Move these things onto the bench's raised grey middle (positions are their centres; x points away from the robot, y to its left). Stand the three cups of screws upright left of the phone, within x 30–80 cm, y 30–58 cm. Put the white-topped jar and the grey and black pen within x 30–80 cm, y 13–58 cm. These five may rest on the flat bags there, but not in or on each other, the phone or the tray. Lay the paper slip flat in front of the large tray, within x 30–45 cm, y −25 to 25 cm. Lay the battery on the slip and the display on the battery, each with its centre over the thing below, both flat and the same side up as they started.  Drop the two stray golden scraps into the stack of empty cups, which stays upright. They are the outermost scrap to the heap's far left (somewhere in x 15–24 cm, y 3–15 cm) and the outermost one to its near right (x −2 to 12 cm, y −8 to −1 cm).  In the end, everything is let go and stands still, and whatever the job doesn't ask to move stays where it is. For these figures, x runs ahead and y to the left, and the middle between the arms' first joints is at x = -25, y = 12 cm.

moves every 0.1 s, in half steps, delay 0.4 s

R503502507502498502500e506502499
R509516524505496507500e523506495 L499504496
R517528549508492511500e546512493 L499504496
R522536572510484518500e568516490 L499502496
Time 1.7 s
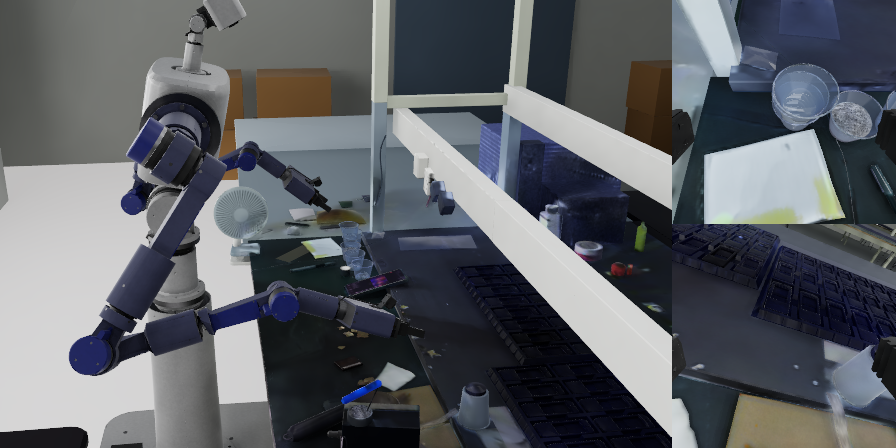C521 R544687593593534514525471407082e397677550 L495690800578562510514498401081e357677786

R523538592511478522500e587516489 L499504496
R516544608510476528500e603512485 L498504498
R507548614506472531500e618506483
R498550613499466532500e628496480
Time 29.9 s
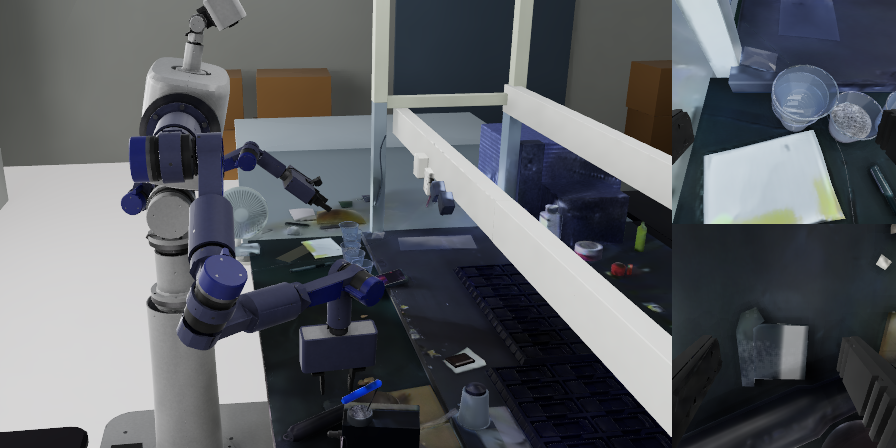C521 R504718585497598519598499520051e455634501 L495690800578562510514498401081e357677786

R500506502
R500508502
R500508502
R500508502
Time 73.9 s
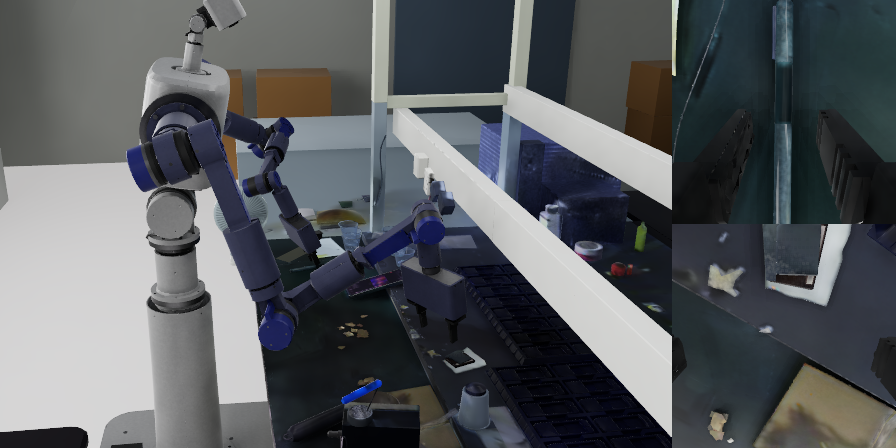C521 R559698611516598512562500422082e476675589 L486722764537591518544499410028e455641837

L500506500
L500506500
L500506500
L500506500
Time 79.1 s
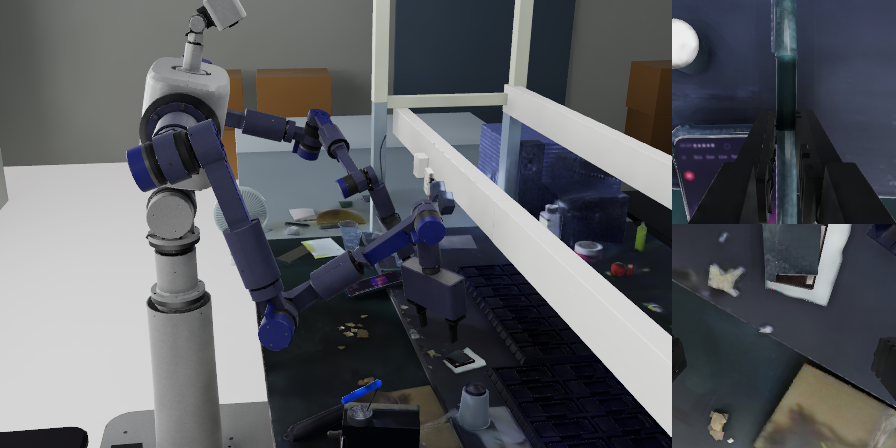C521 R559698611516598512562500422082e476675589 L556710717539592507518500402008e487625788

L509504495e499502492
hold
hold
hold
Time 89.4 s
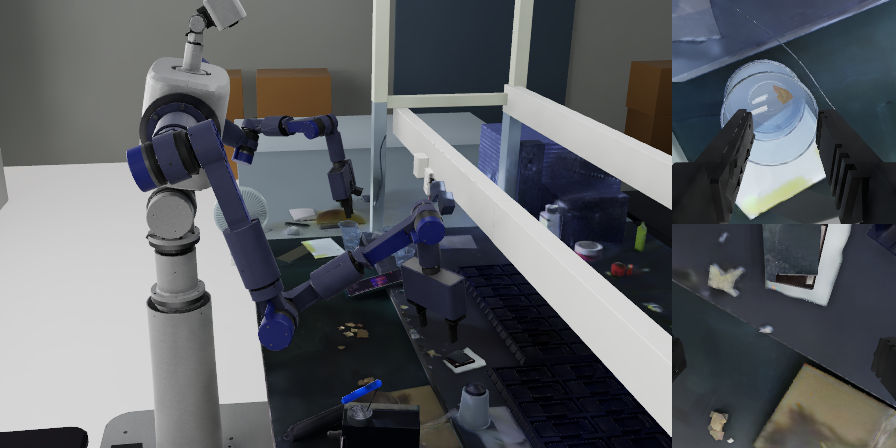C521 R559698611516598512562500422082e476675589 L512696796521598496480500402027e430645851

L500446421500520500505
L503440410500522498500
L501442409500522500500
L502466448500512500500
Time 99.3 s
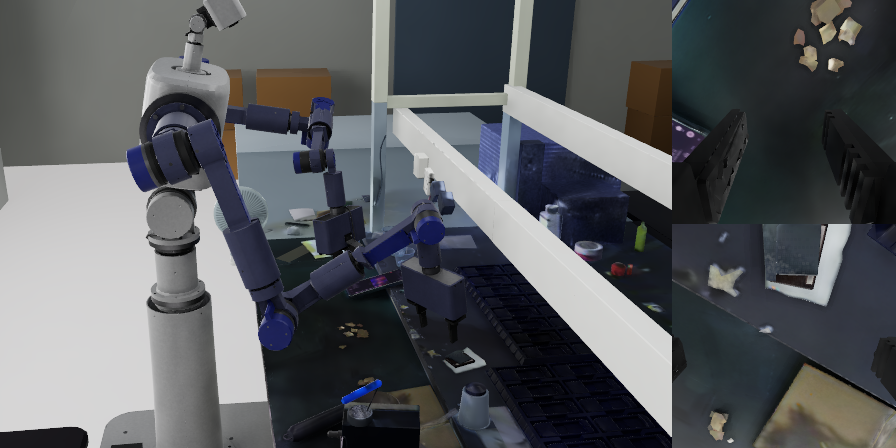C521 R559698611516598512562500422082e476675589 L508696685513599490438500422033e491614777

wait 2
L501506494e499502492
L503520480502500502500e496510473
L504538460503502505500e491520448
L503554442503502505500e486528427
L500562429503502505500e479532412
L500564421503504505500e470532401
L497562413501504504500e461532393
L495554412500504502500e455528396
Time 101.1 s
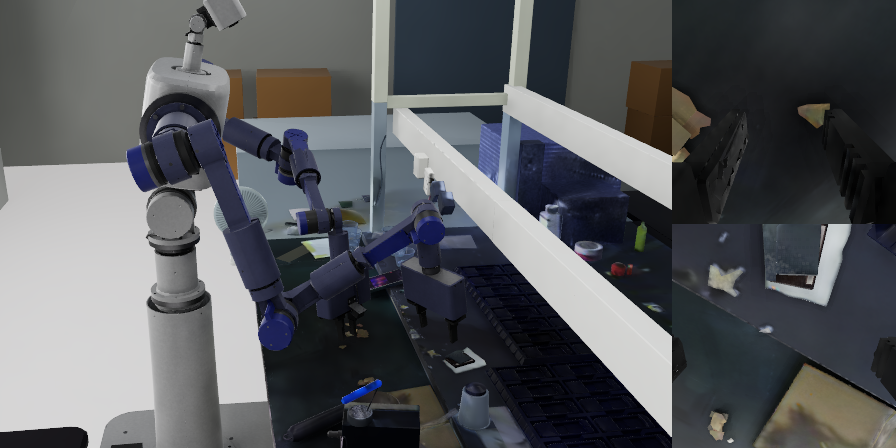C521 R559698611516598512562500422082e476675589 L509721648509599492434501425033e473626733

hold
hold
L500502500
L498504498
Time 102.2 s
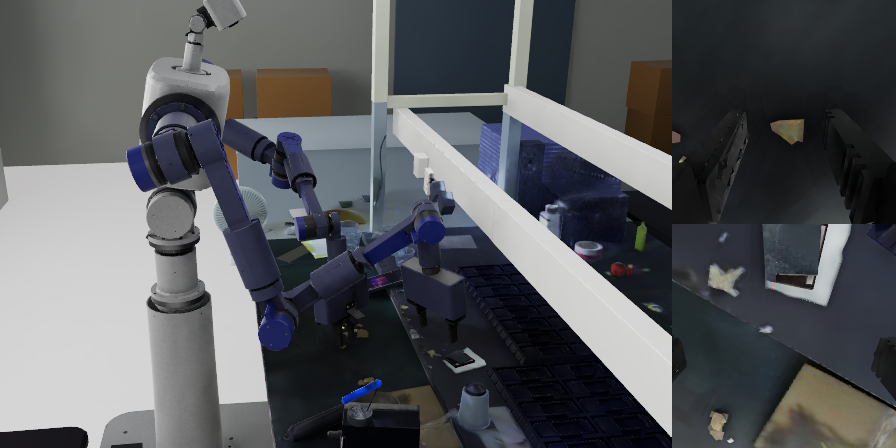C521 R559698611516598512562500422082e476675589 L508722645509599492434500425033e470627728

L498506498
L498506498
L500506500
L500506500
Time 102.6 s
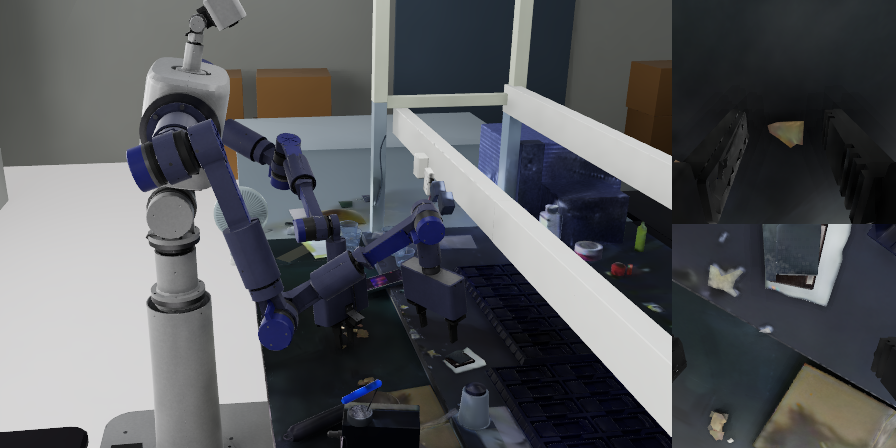C521 R559698611516598512562500422082e476675589 L508724645509599492434500425033e469628728

L498504500
L498504500
L500506500
L500506500
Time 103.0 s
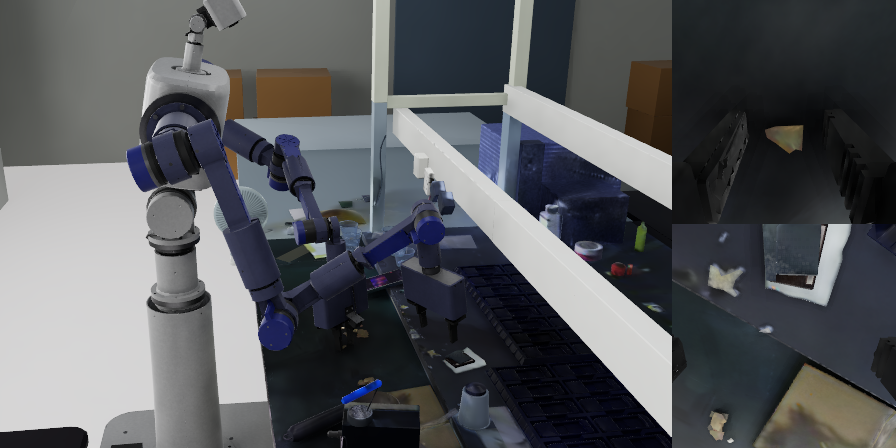C521 R559698611516598512562500422082e476675589 L508725645509599492434500425033e468628727

L500504500
L500500500
L500500500
L500500500
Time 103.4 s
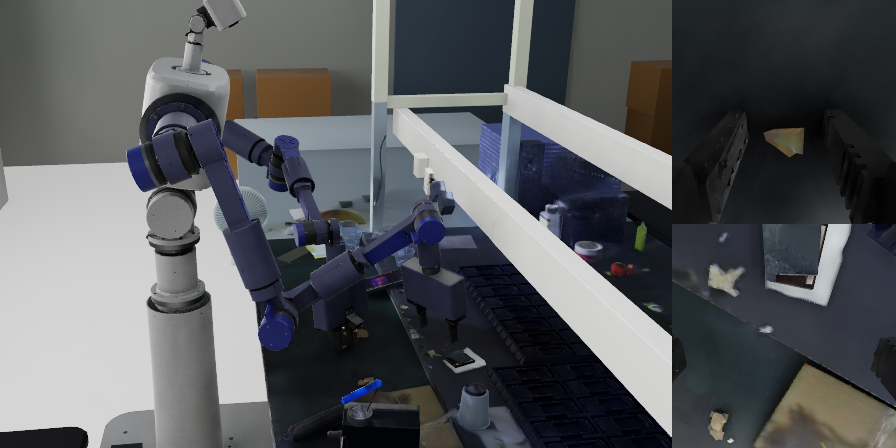C521 R559698611516598512562500422082e476675589 L507726645509599492434501425033e468629727

L500496500
L500496502
hold
L500500500500500500467
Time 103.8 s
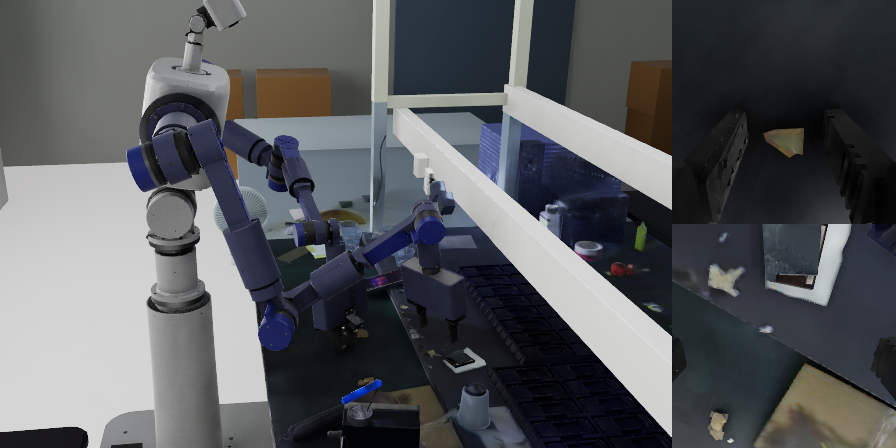C521 R559698611516598512562500422082e476675589 L507726645510599493433501426033e468629727

L500500500500500500467
L500500500500500500481
L500500500500500500485
L500500500500500500485
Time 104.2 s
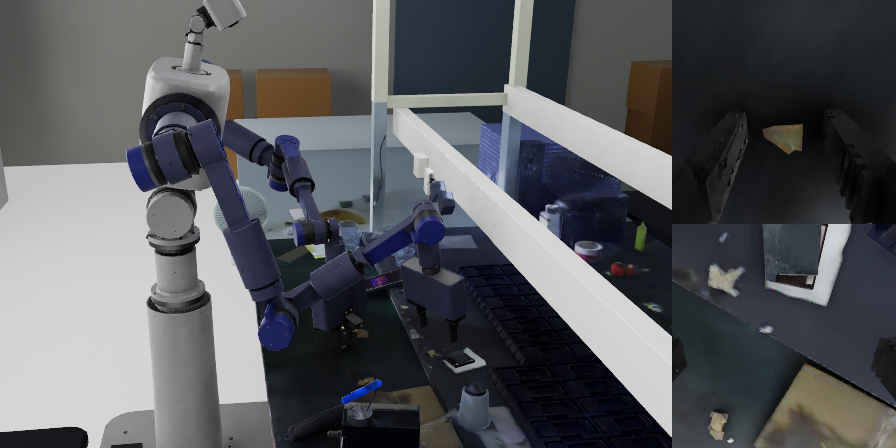C521 R559698611516598512562500422082e476675589 L507726645509599492433501425026e468629727

L500500500500500500485
L500482500
L500464500
L502452539
L506444580500498498490
L512440597501496496490
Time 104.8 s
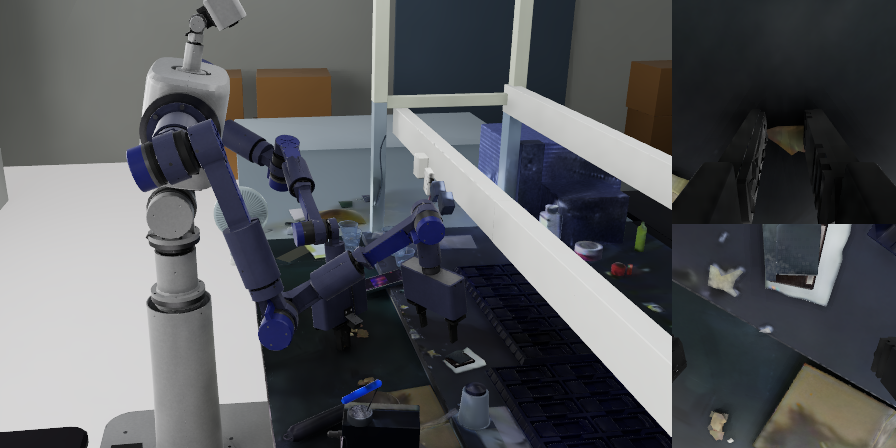C521 R559698611516598512562500422082e476675589 L507725645509599492433500425016e470628729

L510440595498496498490
L510440596498496498490
L510442595
L509442592498496498490
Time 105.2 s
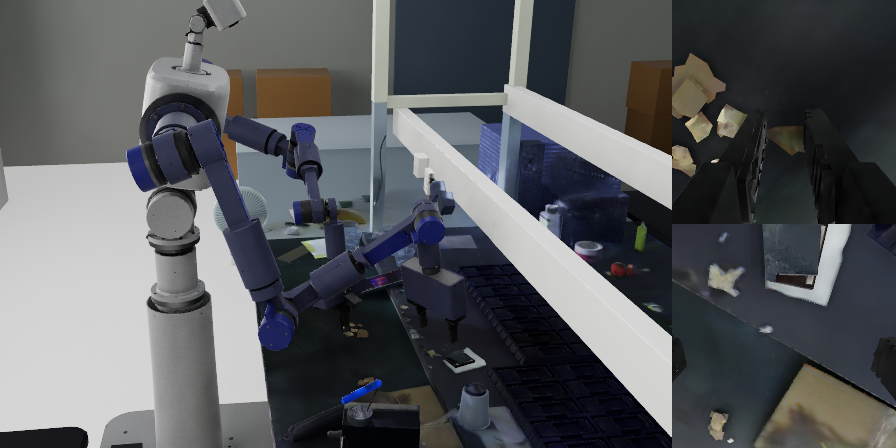C521 R559698611516598512562500422082e476675589 L507713657510599492435501424016e481622746

L509442592498494498490
L506466555
L504492515
hold
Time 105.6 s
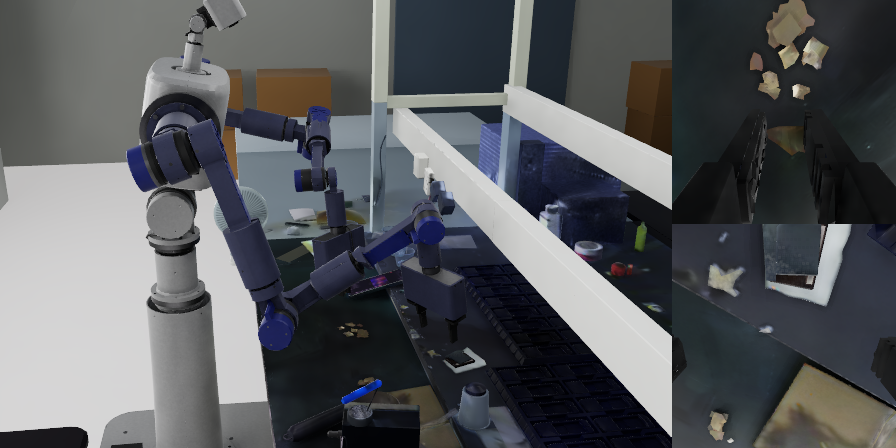C521 R559698611516598512562500422082e476675589 L507702675511599491436500423016e489616765

hold
hold
L501498506498500502490e499508510
L510496526493502505490e494530544
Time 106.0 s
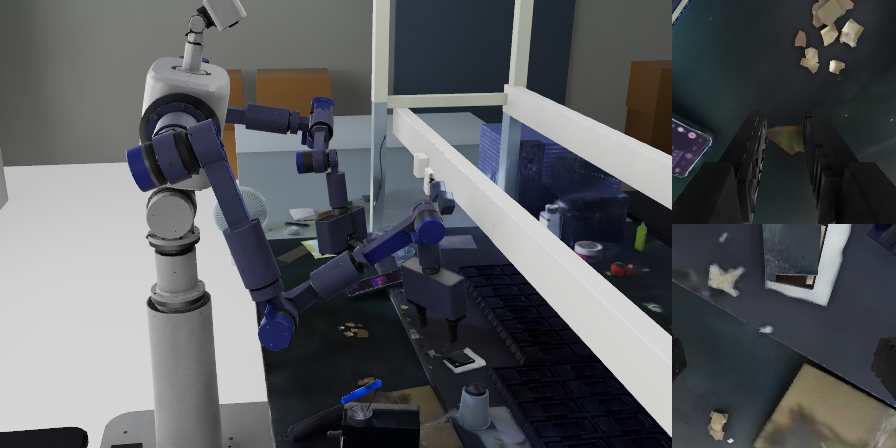C521 R559698611516598512562500422082e476675589 L509696684512599491438501422016e491613778

L522494556487502506490e481558586
L530496595481498507490e461584626
L542504642481496507490e433598654
L545514689485492504490e403602666
L537522730490486499490e372594669
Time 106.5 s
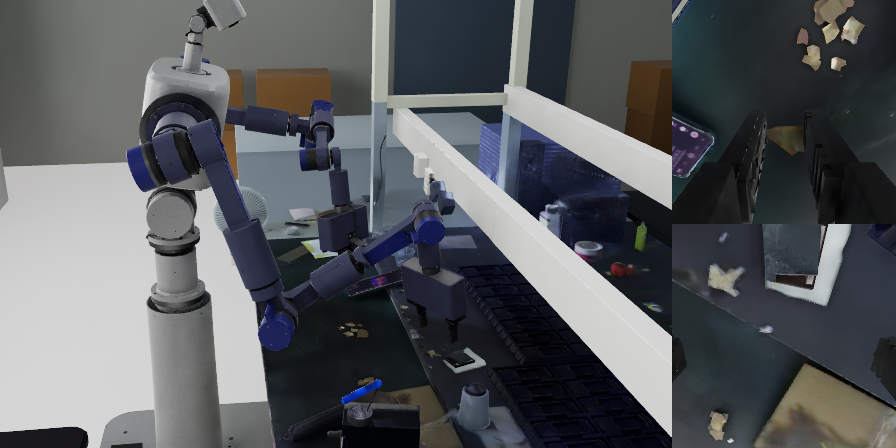C521 R559698611516598512562500422082e476675589 L511695690509598485437495422016e487620788

L520528764497484493490e347576663
L491530778507486493490e333554647
L471522769515486492490e339526622
L458510732519490493490e359504594
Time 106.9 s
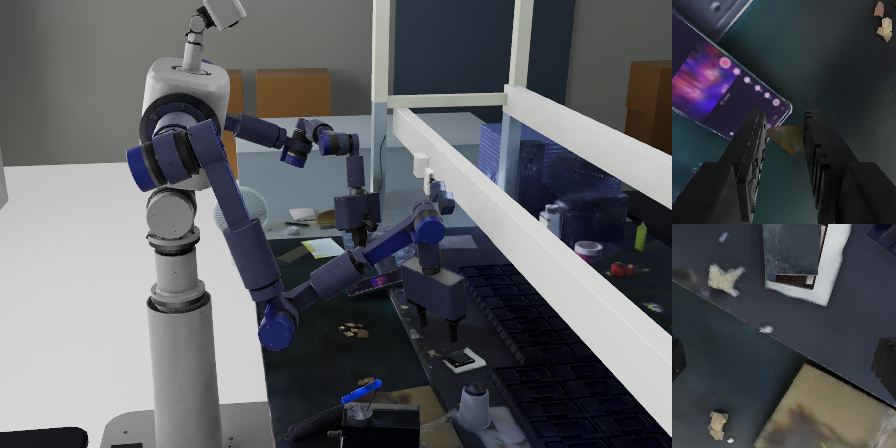C521 R559698611516598512562500422082e476675589 L519695721508596475439485422016e473636815

L458502678517494496490e393494565
L470500609510494499490e436492537
L488500541e476496513
L497500506
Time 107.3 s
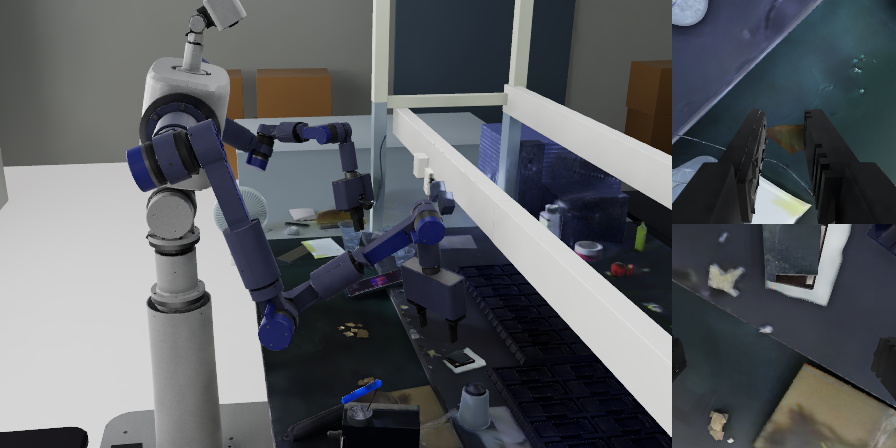C521 R559698611516598512562500422082e476675589 L517699777517597482445494417016e442647843

hold
hold
hold
L500500500500500500514
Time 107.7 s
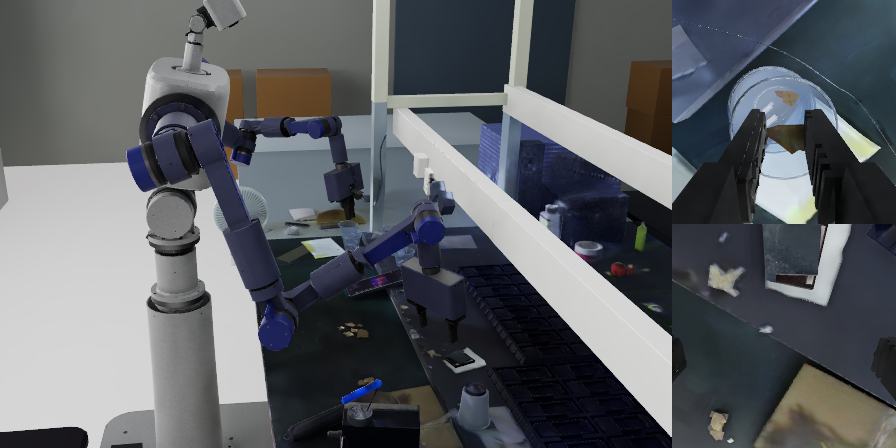C521 R559698611516598512562500422082e476675589 L512699797518598489448500415016e428646851

L500500500500500500513
L500500500500500500507
hold
hold
hold
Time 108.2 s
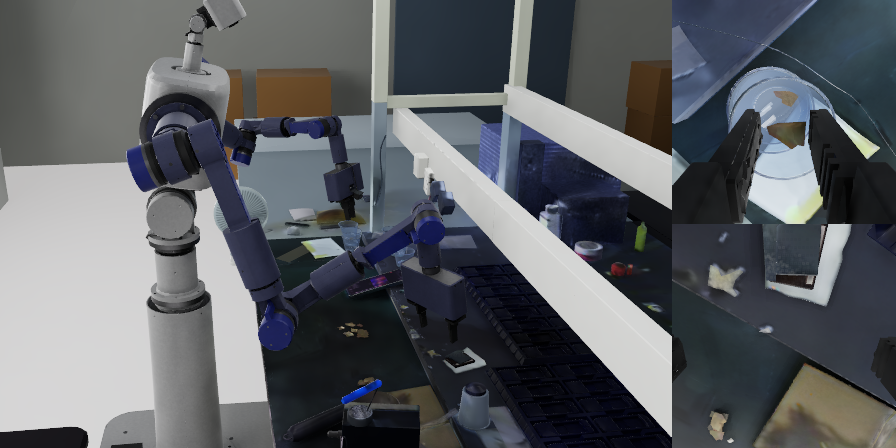C521 R559698611516598512562500422082e476675589 L512699797518598489448500415024e428646851

L479482493500500500540
L458464486500500500540
L452460485500500500540
L452458483500502500524
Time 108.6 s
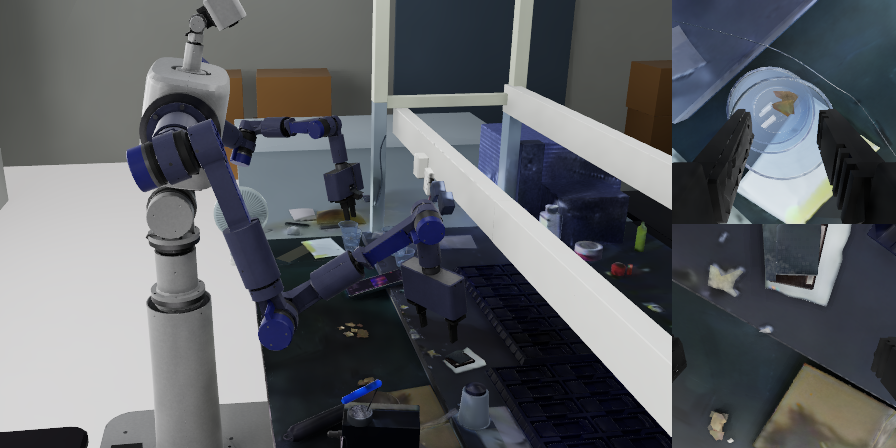C521 R559698611516598512562500422082e476675589 L512699797518598489448500415028e427645852

L473476492500502500507
L494494499
hold
hold
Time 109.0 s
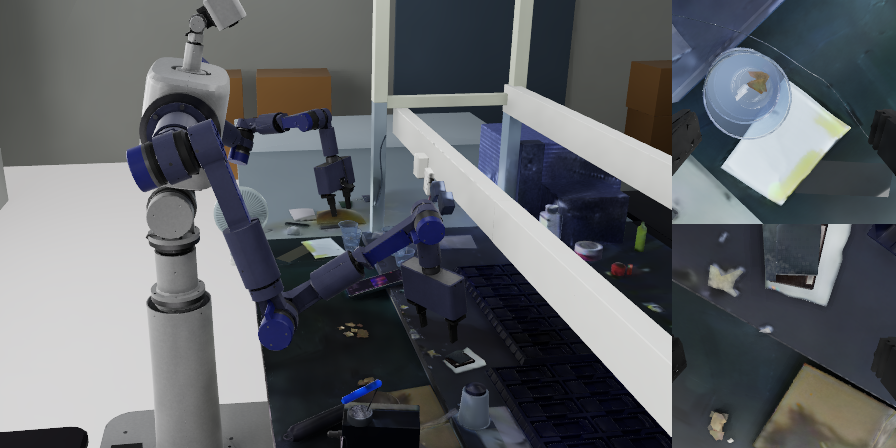C521 R559698611516598512562500422082e476675589 L504692793518598489447500415078e426645853

hold
hold
hold
hold
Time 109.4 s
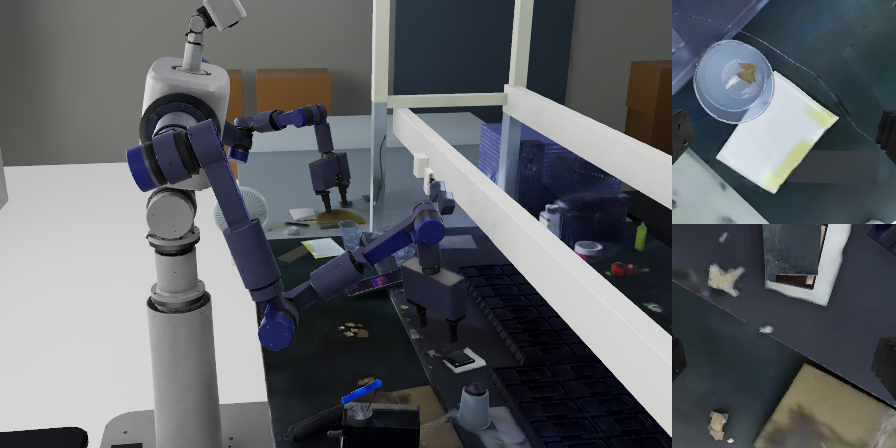C521 R559698611516598512562500422082e476675589 L502690792518598488446500416081e425644854

hold
hold
hold
hold
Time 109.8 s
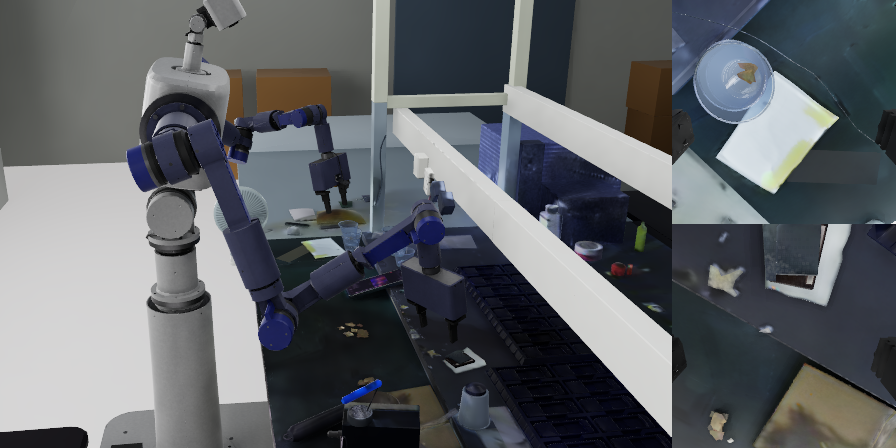C521 R559698611516598512562500422082e476675589 L502690792518598488446500416081e425644854

hold
hold
hold
hold
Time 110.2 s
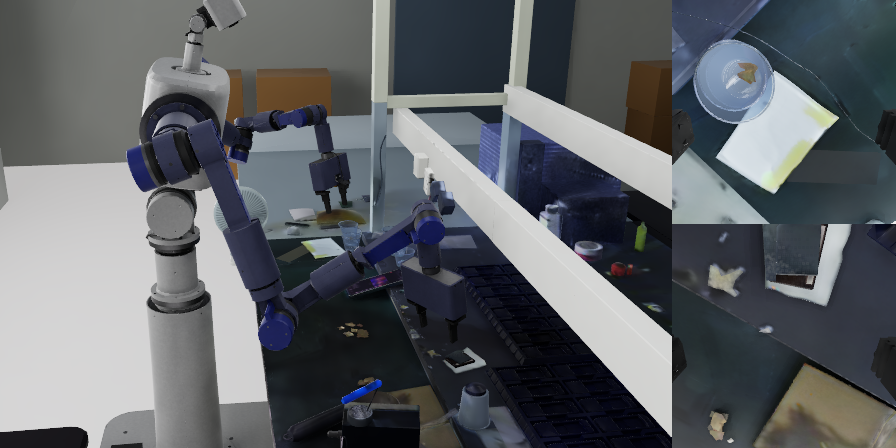C521 R559698611516598512562500422082e476675589 L502690792518598488446500416081e425644854

done
